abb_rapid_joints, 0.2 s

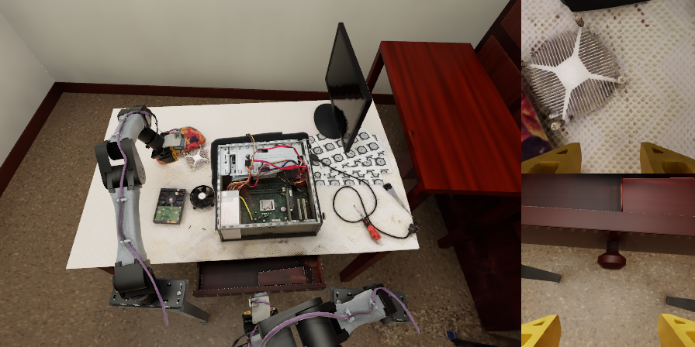R joints 113 139 58 -17 36 104, -23 -4 -5, 58 13 -81, 20 -98 -2, 54. L joints 13 158 136 -71 29 103, 507 349 103, 6 -48 -87, -100 -4 -5, 30. Camera -110 -12 1003, 52 3 -85, 5 -100 0
T_ROB_R: MoveAbsJ [112.6,138.9,58.2,-16.6,35.8,103.8], vmax, fine, tool0;
T_ROB_R: g_MoveTo 54.4;
T_ROB_L: MoveAbsJ [13.4,158.5,136.3,-71.4,29.0,102.5], vmax, fine, tool0;
T_ROB_L: g_MoveTo 30.1;

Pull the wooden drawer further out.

T_ROB_R: MoveAbsJ [113.1,140.4,59.5,-19.2,38.5,105.0], vmax, fine, tool0;
T_ROB_R: g_MoveTo 53.8;
T_ROB_L: MoveAbsJ [13.1,160.0,137.5,-75.6,31.1,103.5], vmax, fine, tool0;
T_ROB_L: g_MoveTo 29.8;
